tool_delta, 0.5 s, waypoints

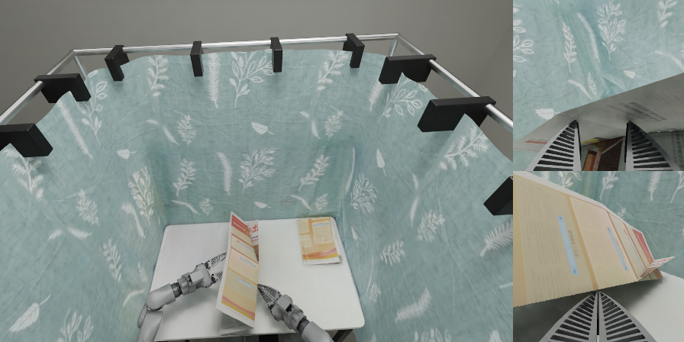R -15 1202 459, -67 26 69, 69 -10 71, 0. L -136 1114 541, 84 11 53, 47 33 -82, 62. Camera 1291, -2 71 70, 100 2 0

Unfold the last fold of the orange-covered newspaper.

R478508499502493504500 L495531513501499509468
